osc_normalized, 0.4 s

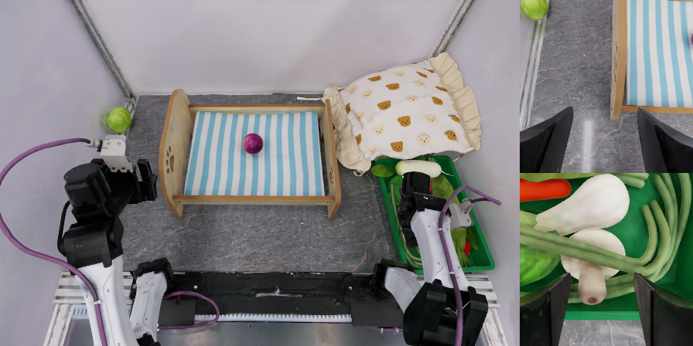R 147 -405 76, 7 -58 -81, -100 -4 -5, 66. L 201 320 301, 90 0 -44, 0 -100 0, 67. Camera -161 9 949, 50 3 -87, 1 -100 -3

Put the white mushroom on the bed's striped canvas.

[0.000, -0.001, 0.003, -0.002, 0.009, 0.000, -0.54, 0.000, 0.000, 0.000, 0.000, 0.000, 0.000, -0.57]
